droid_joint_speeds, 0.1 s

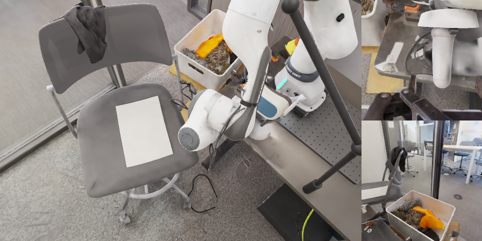R joints 55 33 35 -119 -22 97 4, 371 -39 298, -71 -11 -70, -18 98 3, 79. Camera 817 200 1218, -30 -34 -89, -76 65 0

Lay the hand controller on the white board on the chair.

[0.00, -0.03, 0.01, -0.05, 0.02, -0.02, 0.00, 0.10]
